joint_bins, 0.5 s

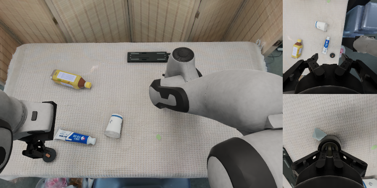R joints 2 22 4 -129 -4 151 72, 539 -190 46, 0 -1 -100, -95 31 0, 14. L joints 1 -41 -1 -154 -1 113 44, 327 247 296, -1 0 -100, -100 -2 1, 85. Camera 209 -41 855, 39 -1 -92, -6 -100 -2

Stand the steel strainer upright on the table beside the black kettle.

123 98 130 127 134 99 120 119 128 128 128 128 128 128 128 255
